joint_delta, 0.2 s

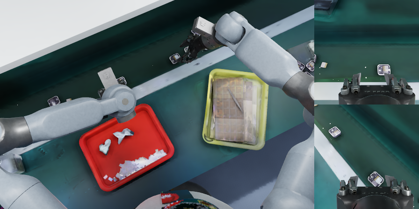R joints 22 55 -66 65 48 -31 -46, 635 -103 102, 17 47 -87, 94 -35 0, 63. L joints 143 49 -95 -111 -148 -11 -71, 519 171 122, 47 17 -87, 34 -94 0, 56. Camera 123 40 1197, 28 -3 -96, -11 -99 0

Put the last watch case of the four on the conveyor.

done
